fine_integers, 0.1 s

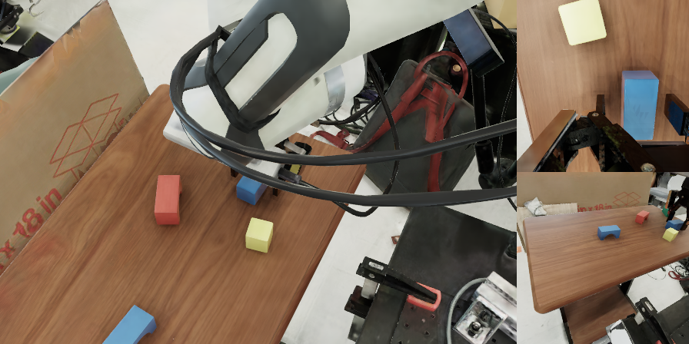R 537 -152 21, -2 -1 -100, 100 -2 -2, 60. Camera 299 291 707, 28 -53 -80, -88 -47 0
53713,-15227,2137,-22418,-21918,245,6007

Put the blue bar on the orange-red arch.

53880,-15220,2073,-22332,-22050,28,1991
